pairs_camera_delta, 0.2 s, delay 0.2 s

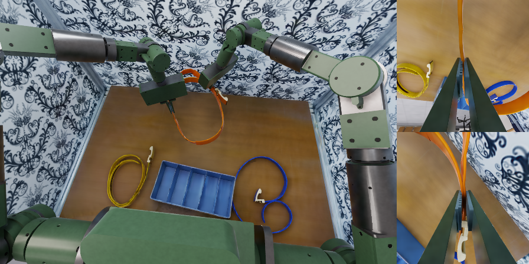R 54 -205 804, -17 23 96, 73 -63 28, 7. L -109 -93 759, 12 51 85, 96 -28 3, 3. Camera 829, 0 -44 -90

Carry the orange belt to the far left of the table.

R: position x=-22 y=+3 z=+5 rotation rx=+0.5 ry=-0.2 rz=+1.5 grip=-7 | L: position x=-26 y=-5 z=+8 rotation rx=+0.1 ry=+0.4 rz=+2.3 grip=-3
